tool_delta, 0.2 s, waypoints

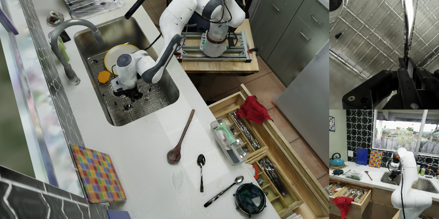R -175 1200 662, 1 100 -3, 93 -2 -37, 10. Camera 1382, 0 89 45, 100 0 0

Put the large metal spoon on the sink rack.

R499471541500501498490
